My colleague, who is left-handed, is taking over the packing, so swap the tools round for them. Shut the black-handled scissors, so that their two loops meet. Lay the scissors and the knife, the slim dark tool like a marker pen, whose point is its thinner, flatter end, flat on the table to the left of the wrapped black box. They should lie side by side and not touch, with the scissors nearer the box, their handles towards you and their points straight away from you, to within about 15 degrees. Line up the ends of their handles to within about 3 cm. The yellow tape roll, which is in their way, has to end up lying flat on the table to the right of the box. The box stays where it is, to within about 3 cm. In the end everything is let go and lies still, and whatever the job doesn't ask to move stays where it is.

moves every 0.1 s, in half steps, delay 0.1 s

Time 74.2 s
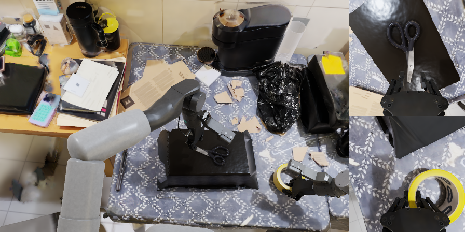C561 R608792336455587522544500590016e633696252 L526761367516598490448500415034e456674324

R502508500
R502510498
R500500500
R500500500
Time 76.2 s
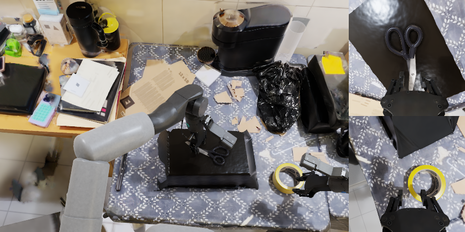C561 R612774334455587522543500590039e633696243 L529768366517598489446500416034e458678325

R508478496 L500506500
R504484496
R504486500 L498502502500502502500
R504488500 L498502502
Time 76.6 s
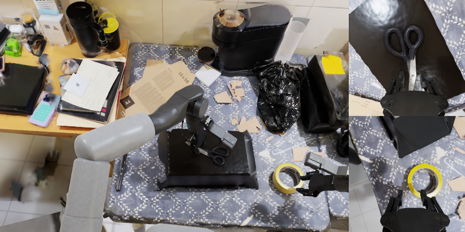C561 R614770333455587522544500590039e633696242 L529768366517598489446500416034e458678325

R506486500 L498504500
R508486498
R508488500 L500502500
R504494500
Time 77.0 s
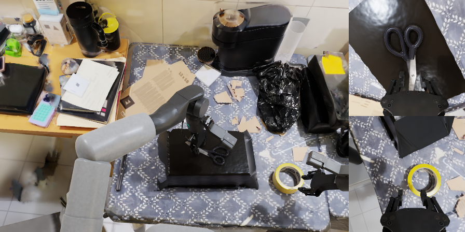C561 R614768333455586522543500590039e633696241 L529769366516598489445499416034e459678325

hold
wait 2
L500500500500502498500
L500500500502504498500
L500502500
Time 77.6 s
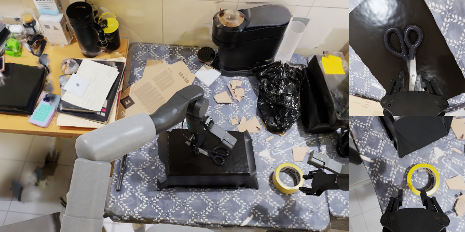C561 R615767333455586522544500590039e633696241 L529769366516598489445500417034e459678325

L502504500
L500504502
L500506500
L500508500
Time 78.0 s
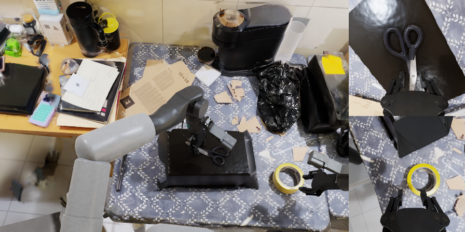C561 R615767333455586522543500590039e633696241 L529769366516598489444500417034e459679325

L500510500
L500510500
L500508500
L500500500
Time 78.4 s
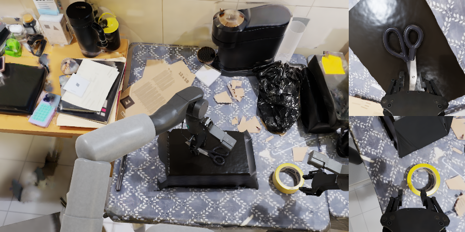C561 R615767333455586522543500590039e633696241 L529770366516598489444500417034e459679326

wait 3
L500504500500500500490
L500506500500500500490
L500508500500500500480
L500510500500500500484
L500508500500500500480
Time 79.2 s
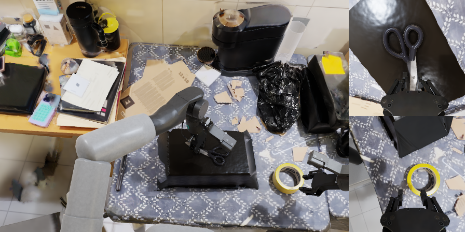C561 R615767333455586522543500590039e633696241 L529771366516598489444500417021e459679326

L500506500500500500481
L500506500500500500481
L500506500
L500506500
L500492500
L500478500
L496456502
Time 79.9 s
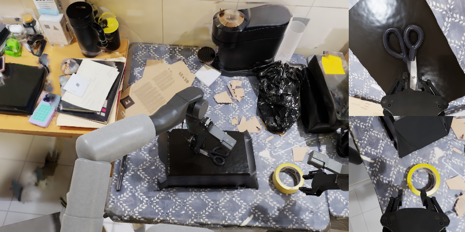C561 R615767333455586522543500590039e633696241 L529770366516598489444500417020e459679326

L492442502
L496460504
L500484502
hold
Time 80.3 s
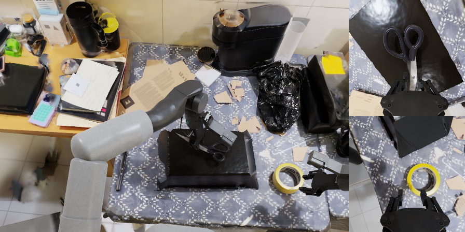C561 R615767333455586522543500590039e633696241 L528762366516598489444500417020e457675325

hold
L492498498500504500490
L484496496500508500490
L462494495500520500490
L446494493500528500490
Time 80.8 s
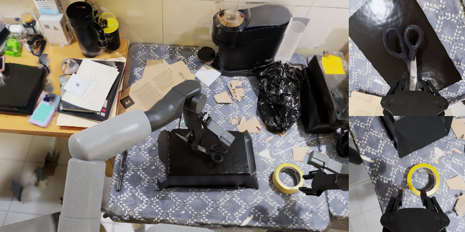C561 R615767333455586522543500590039e633696241 L525762365516598488440500420020e455674324

L434494492500532500490
L430496490500534500490
L426498490500534500490
L426498490500536500490
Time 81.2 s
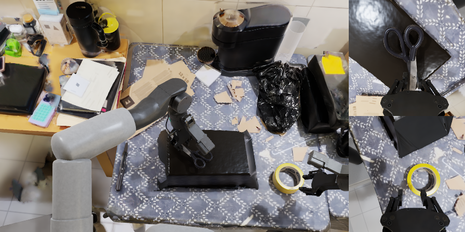C561 R615767333455586522543500590039e633696241 L512761364513598485422500437020e446671324

L428498490500536500490
L428498488500536500490
L428500488500536500490
L428500488500534500490e462484485
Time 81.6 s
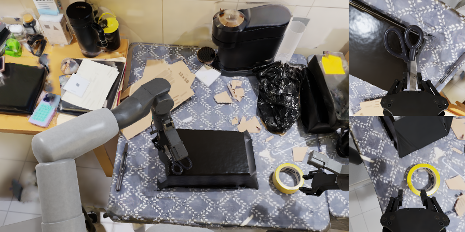C561 R615767333455586522543500590039e633696241 L497761361508598482408500461020e437670322

L452500493500520500490e480484487
L452500495500520500490
L438500490500528500490
L446502493500520500490
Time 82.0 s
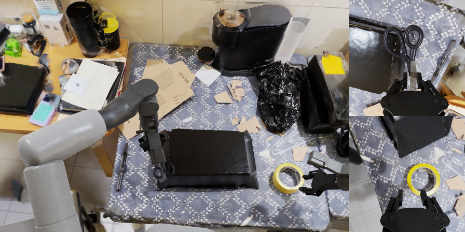C561 R615767333455586522543500590039e633696241 L487761360505598481402500478020e431668320

L450504493500522500490
L438508490500530500490
L452506491500520500490
L470528493500518498490
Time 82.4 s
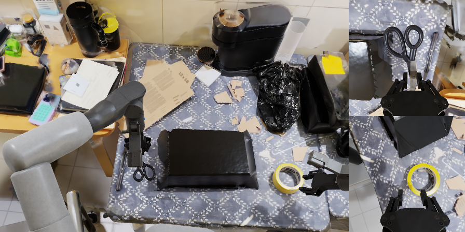C561 R615767333455586522543500590039e633696241 L475762358500598481400500498020e424668318

L474550495500526498490
L484568492496522500490
L502572492496516500490
L508570494498514498490
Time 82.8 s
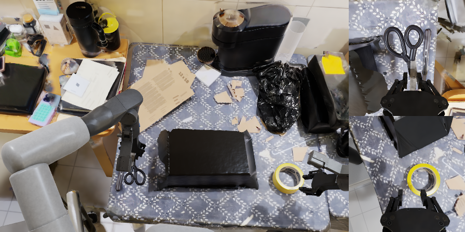C561 R615767333455586522543500590039e633696241 L469773358497598482401499514020e421674319

L508568494498512498490
L506562496498508500490
L506552496
L504536496498502498490
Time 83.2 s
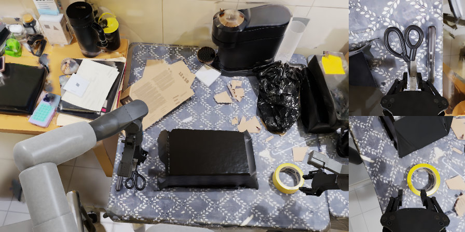C561 R615767333455586522543500590039e633696241 L470786358495598482402500522020e423682322

L502530496e496530504
L502526498
L502524498
L502520498
